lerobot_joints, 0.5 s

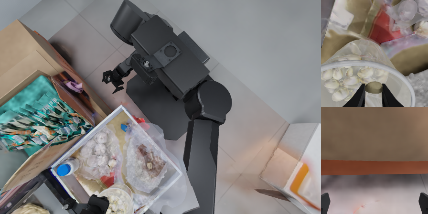R joints 34 8 -3 -110 0 -3 21, 360 -268 -191, 83 -9 -56, -1 -99 16, 99. L joints 110 -35 -122 72 107 -31 -76, 633 232 139, -3 -2 -100, -87 -49 3, 19. Torso joints 200. Base. Camera 288 168 801, -10 -11 -99, -76 65 0
{"right_j1.pos": 34.1, "right_j2.pos": 8.1, "right_j3.pos": -2.6, "right_j4.pos": -110.2, "right_j5.pos": 0.1, "right_j6.pos": -2.9, "right_j7.pos": 20.8, "right_grip.pos": 99, "left_j1.pos": 110.4, "left_j2.pos": -35.2, "left_j3.pos": -121.9, "left_j4.pos": 71.8, "left_j5.pos": 106.9, "left_j6.pos": -30.8, "left_j7.pos": -76.2, "left_grip.pos": 19, "t1.pos": 200.0, "forward.pos": 0.0, "left.pos": 0.0, "turn_left.pos": 0.0}

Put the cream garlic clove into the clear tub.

{"right_j1.pos": 34.1, "right_j2.pos": 8.1, "right_j3.pos": -2.6, "right_j4.pos": -110.2, "right_j5.pos": 0.1, "right_j6.pos": -2.9, "right_j7.pos": 20.8, "right_grip.pos": 99, "left_j1.pos": 108.8, "left_j2.pos": -40.4, "left_j3.pos": -119.6, "left_j4.pos": 75.5, "left_j5.pos": 104.4, "left_j6.pos": -17.3, "left_j7.pos": -74.9, "left_grip.pos": 14, "t1.pos": 200.0, "forward.pos": 0.0, "left.pos": 0.0, "turn_left.pos": 0.0}
